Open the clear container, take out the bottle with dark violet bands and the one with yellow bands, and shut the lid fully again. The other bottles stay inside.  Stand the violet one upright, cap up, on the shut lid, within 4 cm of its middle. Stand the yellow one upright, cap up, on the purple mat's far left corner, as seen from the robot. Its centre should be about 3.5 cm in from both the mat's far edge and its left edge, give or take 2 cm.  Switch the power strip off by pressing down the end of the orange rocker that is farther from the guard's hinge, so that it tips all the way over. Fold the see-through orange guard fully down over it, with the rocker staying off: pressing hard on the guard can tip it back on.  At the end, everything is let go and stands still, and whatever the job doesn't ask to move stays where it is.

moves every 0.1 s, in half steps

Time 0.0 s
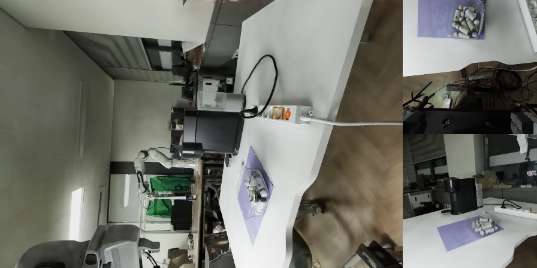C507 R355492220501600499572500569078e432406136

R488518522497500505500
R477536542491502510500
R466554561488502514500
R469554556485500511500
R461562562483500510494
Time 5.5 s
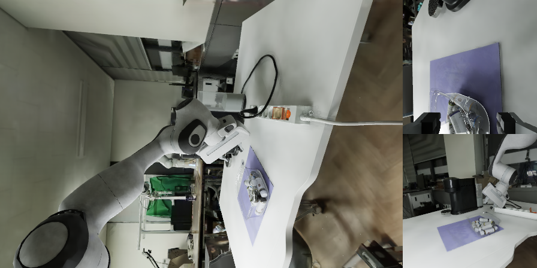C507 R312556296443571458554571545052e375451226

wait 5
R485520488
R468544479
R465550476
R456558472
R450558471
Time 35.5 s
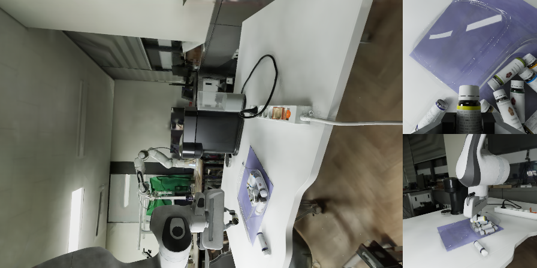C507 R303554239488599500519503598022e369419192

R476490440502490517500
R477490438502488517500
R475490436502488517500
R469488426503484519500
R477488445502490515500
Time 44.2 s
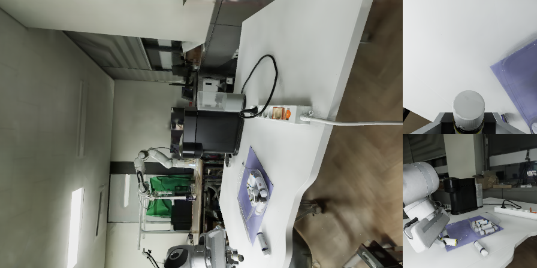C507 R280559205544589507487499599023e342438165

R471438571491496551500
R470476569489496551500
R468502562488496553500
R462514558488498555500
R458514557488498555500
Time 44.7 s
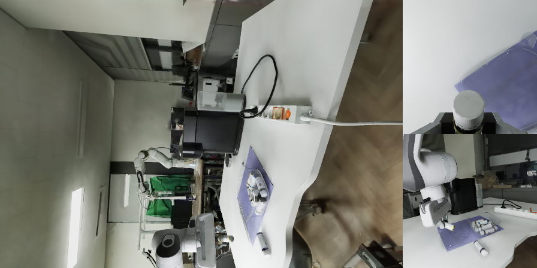C507 R272553220512599503486499599023e349430173

R458510559488498555500
R457506561490498555500
R456506565490498555500
R456508567492498556500
R453514569492498554500
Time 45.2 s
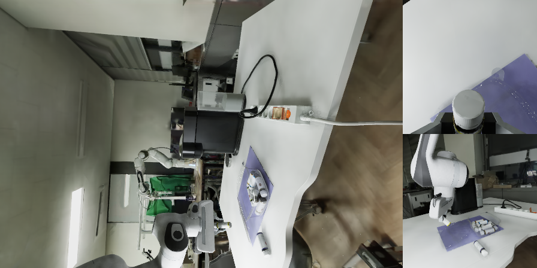C507 R263551232476597495485501599023e353432187

R451520572494498554500
R446526575494500554500
R440536580494502554500
R437546583492502556500
R438558581493502552500
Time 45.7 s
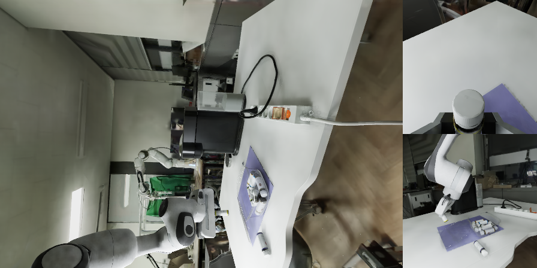C507 R256551242448585491483500599023e359438205

R443566576492504547500
R450568566494506540500
R462560544495506528500
R465554532496506524500
R467546523499506520500
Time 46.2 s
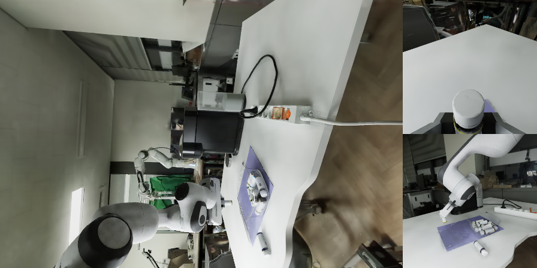C507 R249557254429569487483501598023e367457223

R470540521499506518500
R476540521500504516500
R482542520498504514500
R485544519499504512500
R486544515499504512500
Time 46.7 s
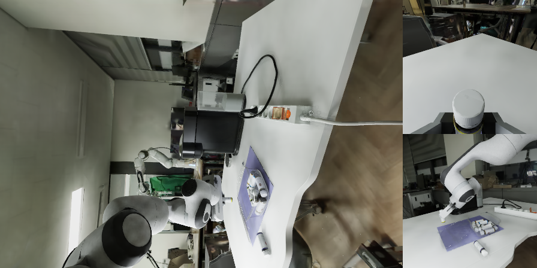C507 R245558258423562487484500599023e369465227

R484544513499502512500
R487542509499502510500
R490538506500502506500
R494536500
R495534497
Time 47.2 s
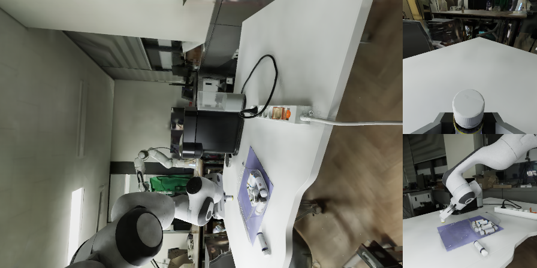C507 R244559260420558487485500599023e369470228

R495532495
R497532495
R497530497
R496524499
R496512499
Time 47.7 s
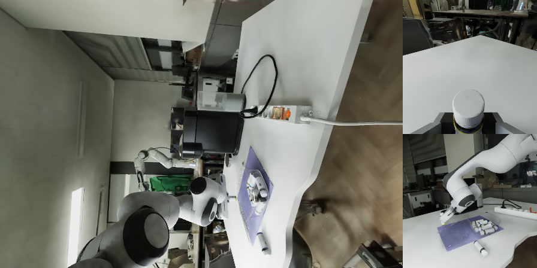C507 R244563259420558487484500599023e369473229

R496502499
R496494499
R498492500
R500494500
R502496499
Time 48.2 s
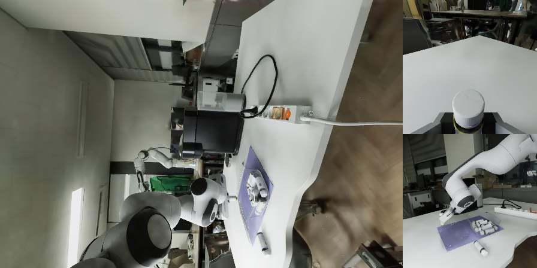C507 R243564259419558488485500599023e368474228

R504498499
R504498499
R504498499
R504496499
R504498499
R504498499
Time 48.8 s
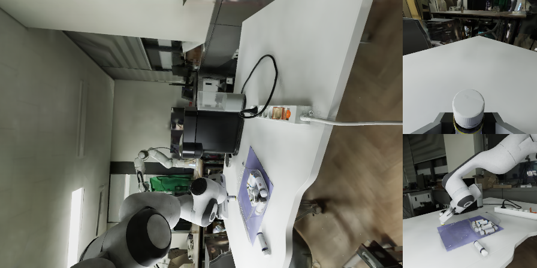C507 R243563259419558488485500599023e368474228

R505500497
R505502497
R505502495
R503502495
R503500495
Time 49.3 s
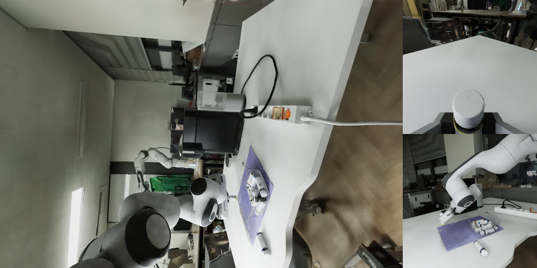C507 R243563259419558488485499599023e368474228

hold
hold
hold
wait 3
R500508502
R500514502
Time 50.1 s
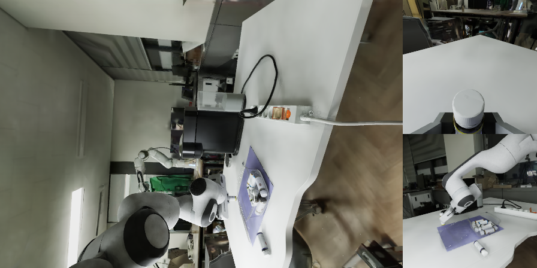C507 R244563259420558488485499599023e368473228

R500518500
R498522500
R496522499
R494524500
R492526500
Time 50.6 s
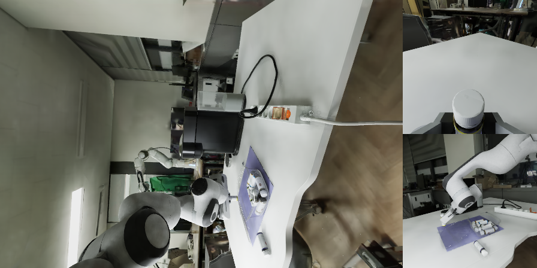C507 R245565259420559488485500599023e369474228

R492522500
R489518501
R489514503499500504530
R488512505499500504530
R488512505501500504520
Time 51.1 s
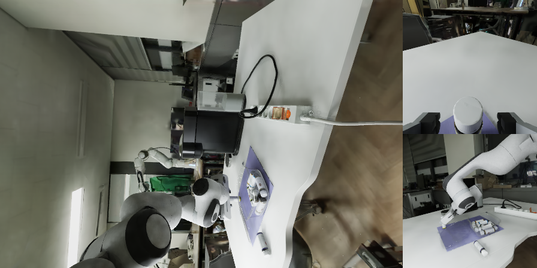C507 R245566258421559488485500599054e369474228

R488512505
R488512505
R488510505
R491506504
R493502502
